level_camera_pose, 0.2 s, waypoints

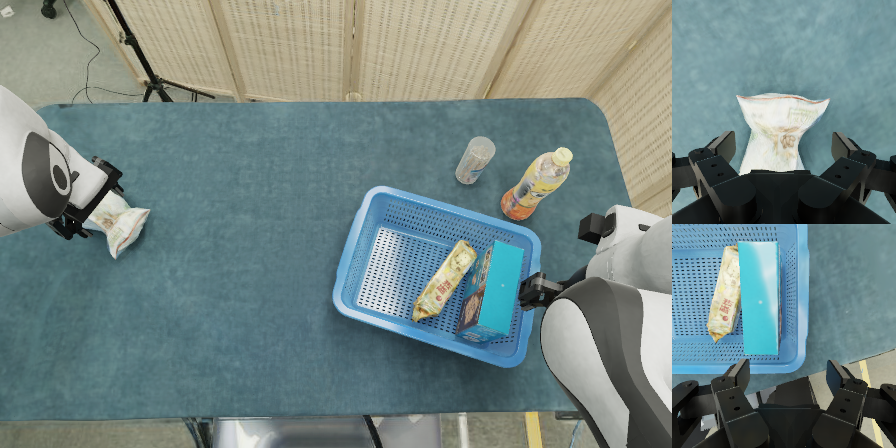R 324 606 112, -1 100 0, 94 1 -33, 68. L -423 735 318, 0 100 0, -45 0 -89, 85. Camera 860, 2 93 38, 100 -2 0
R581651278499600500594501467068 L394684330500600500455500411085

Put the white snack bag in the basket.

R582647273499600500594501467068 L390688335500600500451500413085
